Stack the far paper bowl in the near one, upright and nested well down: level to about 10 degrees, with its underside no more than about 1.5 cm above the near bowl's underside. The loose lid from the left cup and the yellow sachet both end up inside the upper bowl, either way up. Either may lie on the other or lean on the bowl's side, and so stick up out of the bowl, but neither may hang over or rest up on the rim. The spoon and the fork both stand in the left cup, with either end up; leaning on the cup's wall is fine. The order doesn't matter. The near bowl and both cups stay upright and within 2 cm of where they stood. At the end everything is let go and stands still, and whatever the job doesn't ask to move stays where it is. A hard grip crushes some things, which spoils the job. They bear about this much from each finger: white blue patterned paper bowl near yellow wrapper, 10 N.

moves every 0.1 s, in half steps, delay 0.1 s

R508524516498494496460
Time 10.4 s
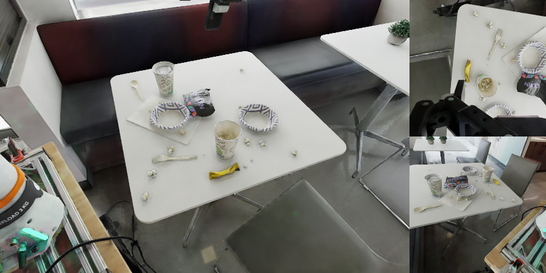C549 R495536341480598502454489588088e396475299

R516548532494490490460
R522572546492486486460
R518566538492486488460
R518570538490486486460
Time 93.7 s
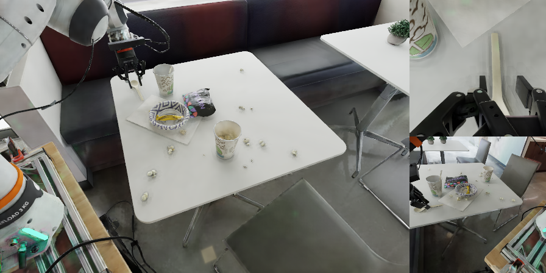C549 R423652454523586454411499454041e420540378

R502516504506500500500
R502516504506500502500
R502516502506500502500
R500516504506500502500
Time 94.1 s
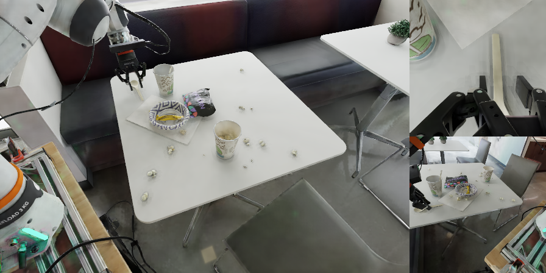C549 R423653453523586454411499454041e421540378

R498512506506500500500
R498508508506500500500
R496506510506500500500
R496504512506500500500
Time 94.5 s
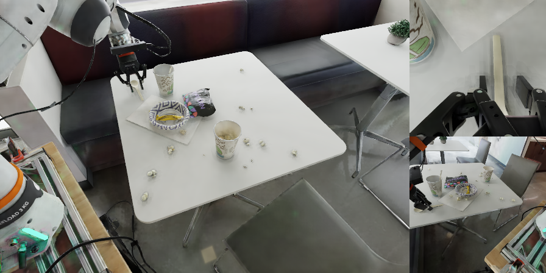C549 R424655452523586454411499454041e421540378

R496504512506500500460
R496504512506500502460
R496502508506500500462
R498500504504500500472
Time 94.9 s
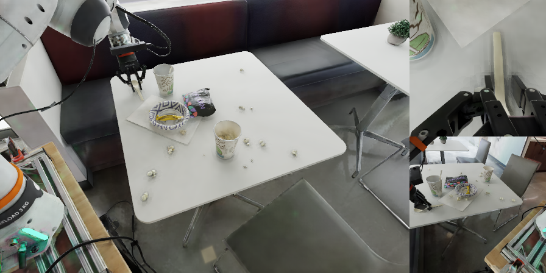C549 R424655453523587456411500454023e422540378

R500498502502500500481
R502498500500500500489
R502498500500500500489
R500500500500500500489
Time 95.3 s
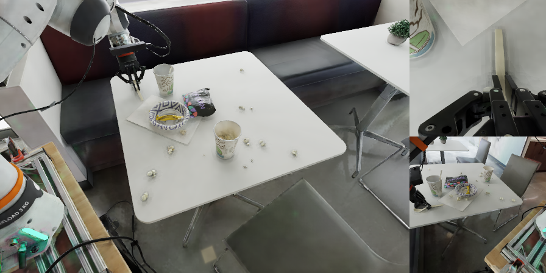C549 R423655454523587457411501454011e422540378

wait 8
R500468500
R500438500502502500490
R504416500512514496490
R504404496522526494490
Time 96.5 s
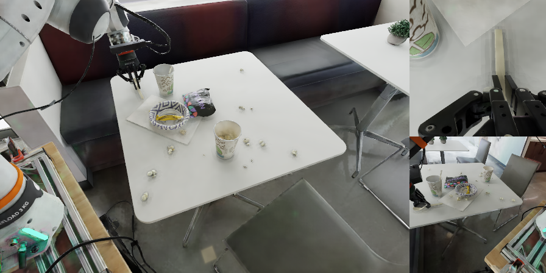C549 R424652455524588458411502454011e422537377

R504408490528534492490
R504418484532538492490
R504428480534538490490
R500434480534540490490
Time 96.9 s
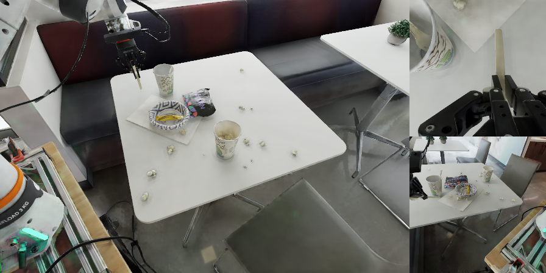C549 R427639457523592468406513470011e424524371

R498434480534540490490
R496432484534540490490
R498428486534538490490
R498426488534538490490
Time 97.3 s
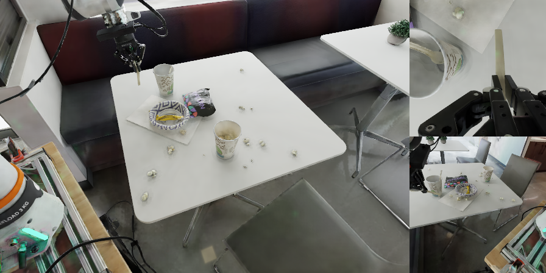C549 R429631456524595480403523493011e425512363

R500426490536538490490
R500428492536538490490
R504430494536538490490
R508432496536538488490
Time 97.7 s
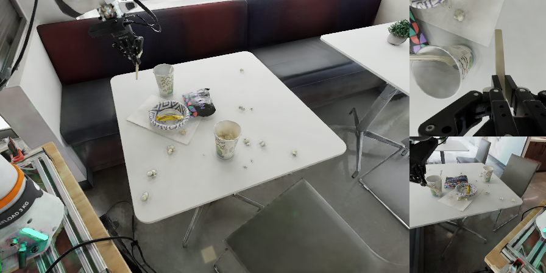C549 R430622456527596493405528517011e423502355

R516436498536538486490
R522438500536538486490
R526440502536538484490
R528442504538536484490
